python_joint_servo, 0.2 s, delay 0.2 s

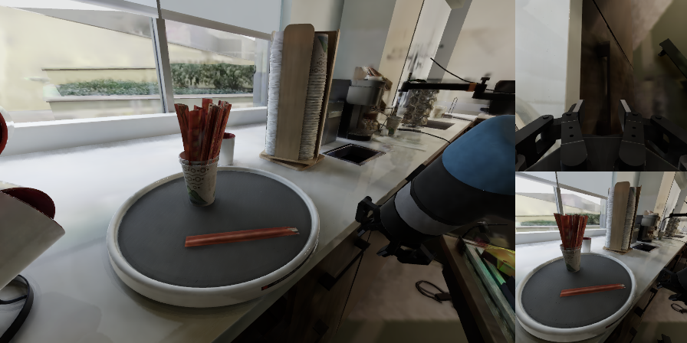R joints -173 -90 145 -153 -121 121, 348 51 15, 18 -49 -85, -86 35 -38, 40. Camera 427 456 309, 40 -82 -41, -89 -45 4
arm.servo_j([-3.017, -1.579, 2.536, -2.671, -2.108, 2.119])
arm.gripper.move(0.040)

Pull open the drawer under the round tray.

arm.servo_j([-2.985, -1.140, 2.623, -3.248, -2.177, 2.153])
